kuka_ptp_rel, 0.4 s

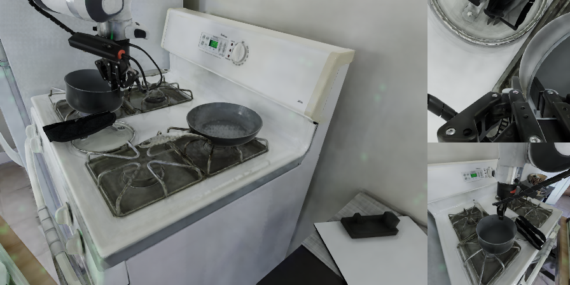R joints -30 9 52 -130 1 139 3, 494 224 92, -1 14 -99, -30 94 13, 18. Camera 68 -461 420, 68 50 -55, 62 -78 6

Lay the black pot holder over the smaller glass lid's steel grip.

PTP_REL {A1 -0.23, A2 -5.51, A3 0.28, A4 2.79, A5 5.95, A6 -6.51, A7 -3.31}
GRIP(30.3)
